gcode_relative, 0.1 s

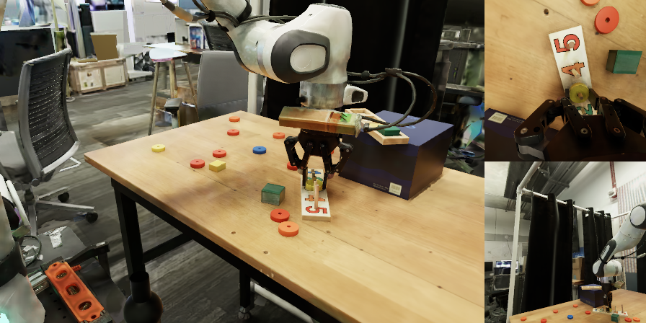R 598 -103 31, 0 0 -100, -49 87 0, 35. Camera 12 -583 397, 58 71 -40, 78 -63 0

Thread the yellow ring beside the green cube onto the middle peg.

G91 G1 X0.0 Y-0.1 Z-0.3 A0.0 B0.0 C0.0 S0.2
